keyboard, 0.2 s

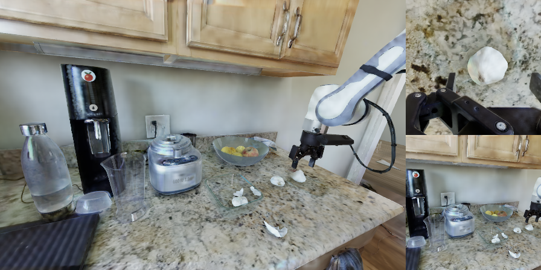R 458 318 579, 0 100 0, -97 0 -23, 88. Camera 389, 2 31 95, 100 -5 0

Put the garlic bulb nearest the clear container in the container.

> f14
